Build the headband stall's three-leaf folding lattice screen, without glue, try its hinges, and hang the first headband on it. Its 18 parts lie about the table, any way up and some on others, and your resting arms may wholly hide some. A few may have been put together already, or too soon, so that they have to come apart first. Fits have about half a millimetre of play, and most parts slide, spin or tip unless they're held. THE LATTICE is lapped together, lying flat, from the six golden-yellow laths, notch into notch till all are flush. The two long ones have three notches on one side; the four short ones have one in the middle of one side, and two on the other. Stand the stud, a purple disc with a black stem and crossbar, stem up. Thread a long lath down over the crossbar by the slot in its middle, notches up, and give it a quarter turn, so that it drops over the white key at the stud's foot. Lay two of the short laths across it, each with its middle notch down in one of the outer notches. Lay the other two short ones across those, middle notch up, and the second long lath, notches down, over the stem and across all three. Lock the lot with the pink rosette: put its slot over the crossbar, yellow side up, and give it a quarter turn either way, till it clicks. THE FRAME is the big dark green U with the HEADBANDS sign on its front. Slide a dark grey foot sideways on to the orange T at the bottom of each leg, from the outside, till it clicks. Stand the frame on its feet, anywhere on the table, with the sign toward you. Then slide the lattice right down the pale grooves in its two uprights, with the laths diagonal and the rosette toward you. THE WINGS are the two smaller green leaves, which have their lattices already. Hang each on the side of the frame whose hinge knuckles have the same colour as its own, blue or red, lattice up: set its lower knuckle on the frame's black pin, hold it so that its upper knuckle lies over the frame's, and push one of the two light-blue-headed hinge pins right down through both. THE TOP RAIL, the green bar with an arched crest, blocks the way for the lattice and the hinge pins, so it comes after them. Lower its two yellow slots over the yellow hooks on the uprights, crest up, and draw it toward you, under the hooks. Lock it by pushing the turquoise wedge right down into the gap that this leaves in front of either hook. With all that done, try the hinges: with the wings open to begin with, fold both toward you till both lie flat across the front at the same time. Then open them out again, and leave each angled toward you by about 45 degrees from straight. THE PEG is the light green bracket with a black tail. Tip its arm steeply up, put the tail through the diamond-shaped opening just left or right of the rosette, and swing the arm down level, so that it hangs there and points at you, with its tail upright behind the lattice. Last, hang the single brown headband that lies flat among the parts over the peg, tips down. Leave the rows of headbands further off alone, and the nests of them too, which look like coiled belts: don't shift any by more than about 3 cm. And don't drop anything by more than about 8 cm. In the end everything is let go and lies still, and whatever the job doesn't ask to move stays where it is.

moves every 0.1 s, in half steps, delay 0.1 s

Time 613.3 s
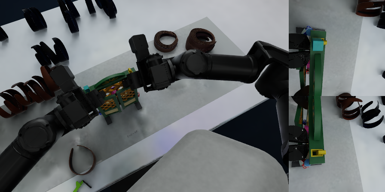C568 R479663330456585530585529544000e593611307 L455663317501584554585470544000e405611213

hold
hold
hold
hold
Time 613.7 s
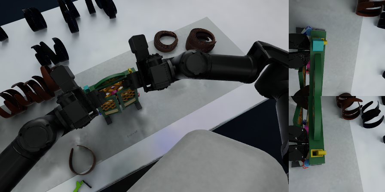C568 R479663330456585530585529544000e593611307 L455663317501584554585471544000e405610214

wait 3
R502502490 L509502493
R504504478 L518504485
R503504467 L525504479
R503502475 L523504483
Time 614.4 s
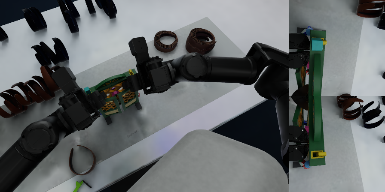C568 R479664328456585530585528544000e594612307 L456664316500584554585471545000e405611213

R510502478 L518502479
R516500478 L516500474
R520500473 L515500469
R513498481 L513500477
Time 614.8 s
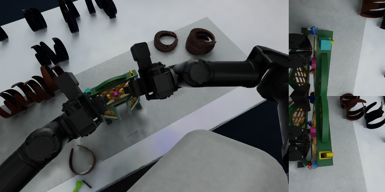C568 R481664323456585530585528544000e596613306 L459664312500584554585471545000e404612211

R517498487 L508500477
R524498487 L503498474
R526498486 L503498469
R517496487e520486499 L504498478e492486486
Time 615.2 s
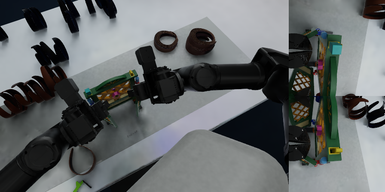C568 R486665320456585530585528544000e600612305 L459665307500585553585471545000e403611207

R520496492e522482497 L501496479e490484486
R525496494 L494496475
R530498494 L493496472
R520498492 L497498480
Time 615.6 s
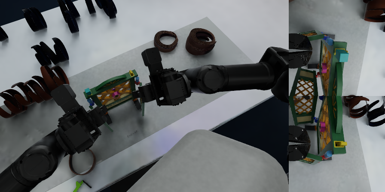C568 R490664319456585530585528544000e604610304 L457664302500584553585471545000e401609203

R520498499 L495498483
R523496502 L489496483
R530496505 L484496479
R521496501 L491496484
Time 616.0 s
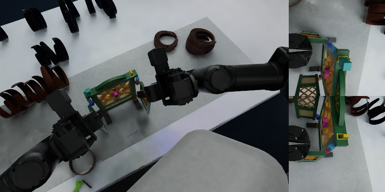C568 R495664320456585530585528544000e609608302 L454665299500585553585471545000e400607198

R518498504 L490496488
R518498504 L490496488
R521496508 L485496488
R519496507 L489496490
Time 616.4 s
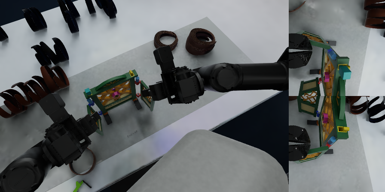C568 R499665321456585530585528544000e613605300 L451665296500585553585471545000e399605194

R511496504 L494496494
R511496506 L493496495
R511496506 L493496495
R511496510 L491496497
